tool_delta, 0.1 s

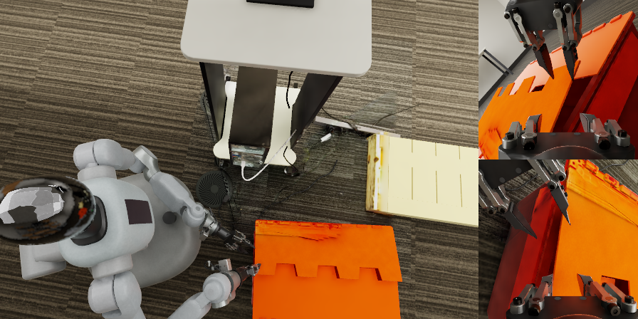R 77 1307 -142, 51 84 16, 82 -54 22, 32. L 50 1330 -77, 83 26 -49, -52 68 -51, 50. Camera 1655, 0 97 25, 100 0 0

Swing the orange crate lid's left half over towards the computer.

R497510498497499500498 L494486524500500500499
